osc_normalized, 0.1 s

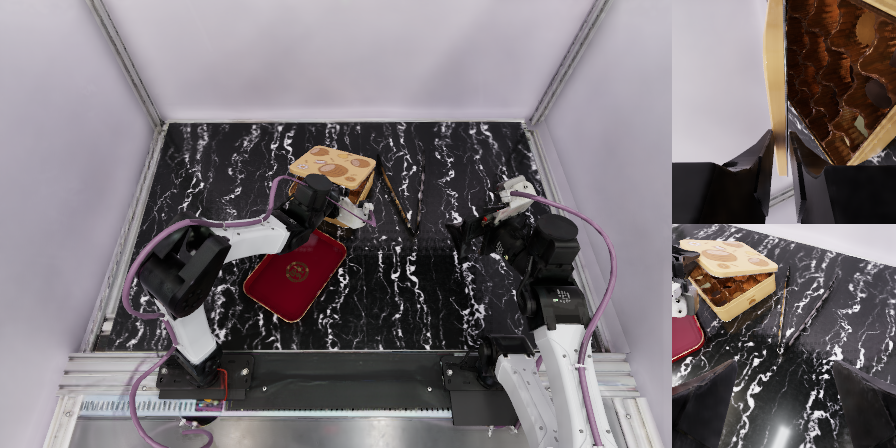R 247 -238 249, 88 41 -24, 42 -91 0, 86. L 422 58 135, 82 -37 -44, -43 10 -90, 13. Camera -186 22 938, 52 0 -86, 1 -100 0

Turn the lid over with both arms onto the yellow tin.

[0.000, 0.000, 0.000, 0.000, 0.000, 0.000, -1.00, -0.025, 0.013, -0.052, 0.029, -0.014, -0.014, 0.82]
